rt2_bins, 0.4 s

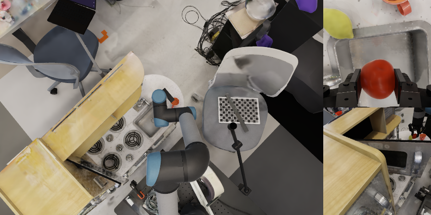R 591 -297 109, 1 -1 -100, -100 8 -1, 33. Camera 363 -111 1483, 16 -14 -98, -69 -73 -1

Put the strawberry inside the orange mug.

0 114 84 128 129 128 127 254
